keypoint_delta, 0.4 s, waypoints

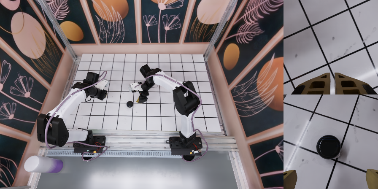R -57 837 464, -62 76 -21, -32 0 95, 76. L -273 826 473, 17 91 37, 90 0 -44, 0. Camera 947, -2 87 49, 100 2 0

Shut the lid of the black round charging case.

R499501500501496492496497500
